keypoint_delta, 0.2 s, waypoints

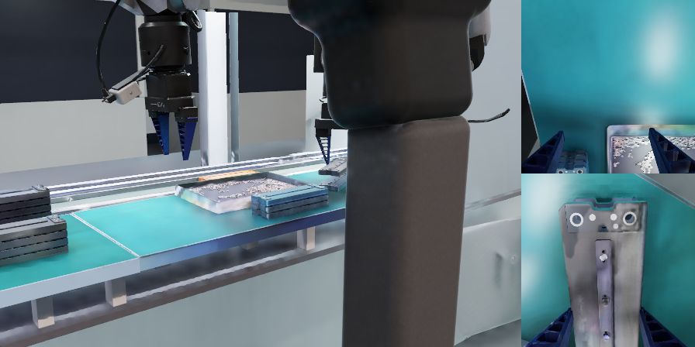R 194 244 1291, 0 100 0, 91 0 -41, 53. L -160 162 963, 1 100 0, -62 0 79, 71. Camera 298, 0 21 98, 100 0 0

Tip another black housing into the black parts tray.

R471497489512501495488501505 L501500501496500502501499495
